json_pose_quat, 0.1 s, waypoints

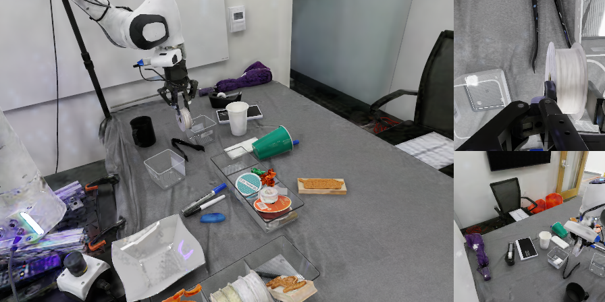R 480 159 186, -1 -2 -100, 99 12 -1, 27. Camera 282 -726 612, 30 77 -57, 91 -41 -9
{"arm": {"position": [0.480, 0.159, 0.186], "rotation": [0.003, 0.664, 0.747, -0.010], "gripper": 0.027}}

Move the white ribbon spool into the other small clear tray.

{"arm": {"position": [0.410, 0.103, 0.196], "rotation": [-0.003, 0.628, 0.778, 0.002], "gripper": 0.000}}
